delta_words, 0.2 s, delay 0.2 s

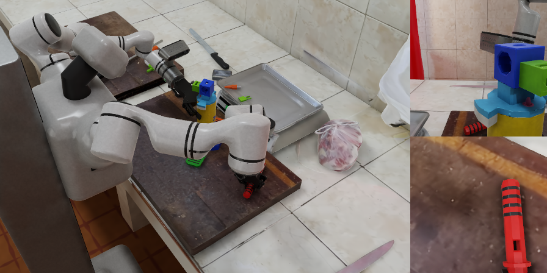R 134 957 812, 10 98 18, 91 -1 -41, 20. L 2 843 1020, 63 26 -73, -76 0 -65, 58. Camera 1010, 0 68 73, 100 0 0

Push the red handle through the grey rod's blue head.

R left 17 up 49 near 6 cw 3 tipleft 2 close 13 L right 0 tipaway 0 close 14
